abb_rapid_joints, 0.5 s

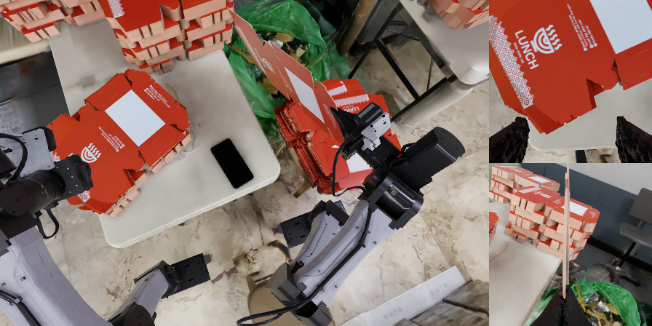R joints -63 38 51 -42 -79 -47, 209 -272 499, 95 30 -9, 31 -90 29, 1. L joints 13 77 100 -83 7 11, 279 277 471, 49 1 -87, 1 -100 0, 60. Camera 42 -11 984, 25 -9 -96, -34 -94 0
T_ROB_R: MoveAbsJ [-62.6,38.0,50.6,-42.3,-78.5,-46.6], vmax, fine, tool0;
T_ROB_R: g_MoveTo 1.5;
T_ROB_L: MoveAbsJ [13.1,77.0,99.5,-83.1,6.5,10.9], vmax, fine, tool0;
T_ROB_L: g_MoveTo 60.5;

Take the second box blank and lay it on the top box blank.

T_ROB_R: MoveAbsJ [-26.3,35.0,56.2,-38.7,-61.4,-64.4], vmax, fine, tool0;
T_ROB_R: g_MoveTo 0.0;
T_ROB_L: MoveAbsJ [13.5,81.7,102.7,-84.4,14.8,1.6], vmax, fine, tool0;
T_ROB_L: g_MoveTo 60.0;
